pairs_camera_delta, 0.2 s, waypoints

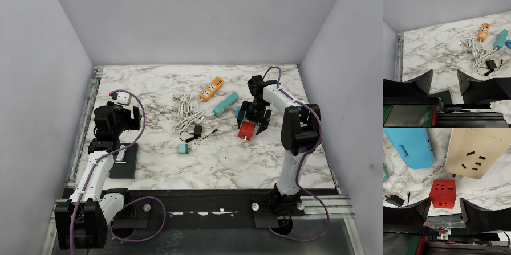R 263 3 1042, -1 49 87, 93 33 -18, 81. L -242 -56 924, 21 -62 75, 97 20 -11, 68. Camera 960, 0 -49 -87

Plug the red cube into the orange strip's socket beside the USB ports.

R: position x=-2 y=+6 z=+15 rotation rx=-0.3 ry=+0.6 rz=+0.3 | L: position x=+0 y=-1 z=-1 rotation rx=-0.1 ry=+0.0 rz=-0.3 grip=+1
